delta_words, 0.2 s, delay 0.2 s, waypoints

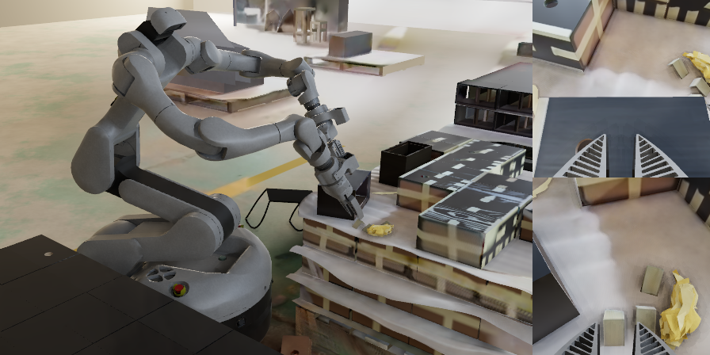R 293 808 1870, 48 82 31, 53 1 -85, 33. L 277 718 2060, 46 86 -20, -39 0 -92, 25. Camera 861, 0 34 94, 100 0 0

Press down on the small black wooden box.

R left 9 up 30 near 5 tipaway 0 open 1 L right 5 up 5 away 10 tipright 1 open 1
